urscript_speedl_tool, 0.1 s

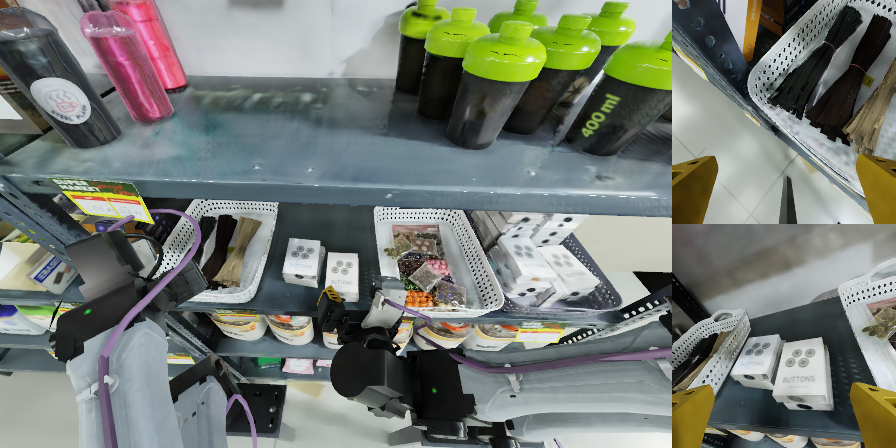R 38 440 225, -21 21 96, 93 35 13, 90. L -331 448 234, -41 75 52, 79 0 61, 93. Camera 584, 0 74 67, 100 0 0

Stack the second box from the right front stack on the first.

speedl(in_tool([0.000, 0.000, 0.000, 0.00, 0.00, 0.00]), a=5) # right
rq_move(5) # right
speedl(in_tool([0.000, 0.000, 0.000, 0.00, 0.00, 0.00]), a=5) # left
rq_move(0) # left
